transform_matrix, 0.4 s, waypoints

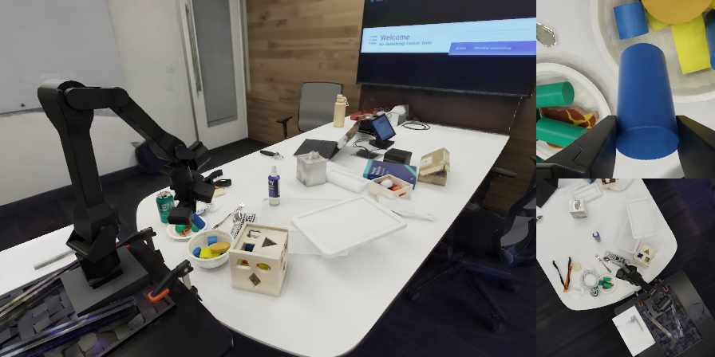R 278 89 168, 18 17 -97, -74 -63 -25, 26. Camera -58 -579 638, 64 63 -45, 69 -72 -2
matrix: 0.650 -0.738 0.180 0.278 -0.760 -0.628 0.169 0.089 -0.012 -0.247 -0.969 0.168; gripper: 0.026

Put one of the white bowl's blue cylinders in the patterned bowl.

matrix: 0.842 -0.456 0.289 0.355 -0.526 -0.811 0.257 0.163 0.117 -0.368 -0.922 0.158; gripper: 0.022
